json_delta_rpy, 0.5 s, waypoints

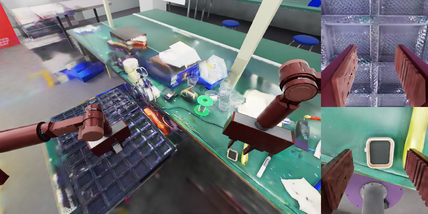R 498 -296 58, 0 0 -100, -47 -88 0, 49. L 552 214 -74, 0 0 -100, -65 76 0, 34. Base. Camera 293 -1 544, 65 0 -76, 0 -100 -1

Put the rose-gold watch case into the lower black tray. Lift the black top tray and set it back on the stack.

{"right": {"position": {"x": -6.8, "y": 4.1, "z": -44.3}, "rotation": {"roll": 0.0, "pitch": -0.4, "yaw": 0.2}, "grip": 0.54}, "left": {"position": {"x": 1.1, "y": -0.1, "z": -58.5}, "rotation": {"roll": 0.0, "pitch": 0.1, "yaw": 0.0}, "grip": 0.37}}
